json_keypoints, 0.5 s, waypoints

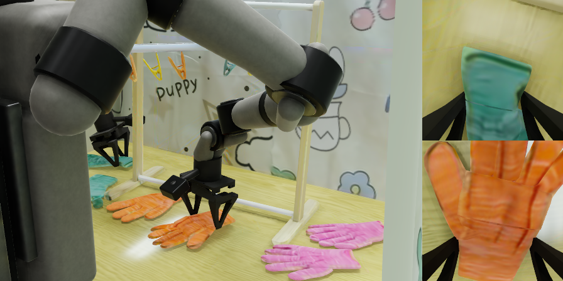R 358 -52 26, -4 0 -100, 20 98 -1, 71. L 525 344 18, 10 -33 -94, -95 -30 0, 53. Camera -452 -602 532, 79 52 -33, 55 -83 0
{"right": {"points": [363.7, -52.8, 145.4, 349.0, -96.7, 25.8, 367.6, -8.0, 25.3]}, "left": {"points": [512.1, 383.1, 131.2, 489.6, 332.9, 18.4, 559.5, 354.7, 18.5]}}

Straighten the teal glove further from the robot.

{"right": {"points": [360.9, -49.0, 142.4, 345.1, -102.9, 22.9, 365.5, 5.2, 22.1]}, "left": {"points": [520.5, 379.8, 133.2, 485.0, 330.2, 19.8, 576.3, 351.0, 20.8]}}
